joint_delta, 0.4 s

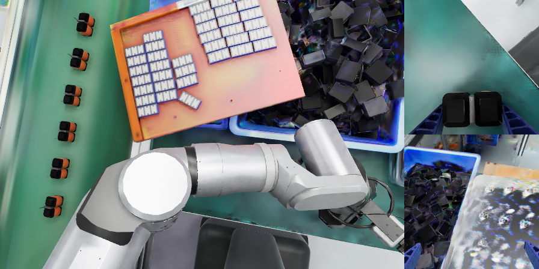R joints -18 -47 -29 -131 -61 90 -81, 442 -321 329, 80 22 -56, 26 -97 -2, 103. L joints -78 7 -86 -64 -78 -50 -26, 217 -193 19, -36 -45 -82, -79 61 1, 55. Camera 300 38 700, 7 18 -98, 14 -98 -17

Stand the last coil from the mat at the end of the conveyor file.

L489513499471493504477488
